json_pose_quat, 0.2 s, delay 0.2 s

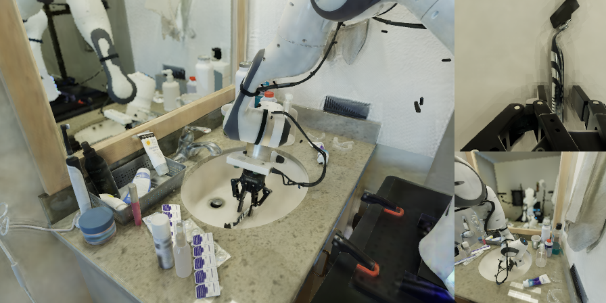R 512 -17 -127, -7 44 -89, 99 14 0, 34. Camera 112 575 504, 54 -68 -50, -78 -62 0
{"arm": {"position": [0.512, -0.017, -0.127], "rotation": [0.175, -0.637, -0.736, -0.148], "gripper": 0.034}}

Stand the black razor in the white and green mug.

{"arm": {"rotation": [0.174, -0.637, -0.736, -0.148], "gripper": 0.031}}
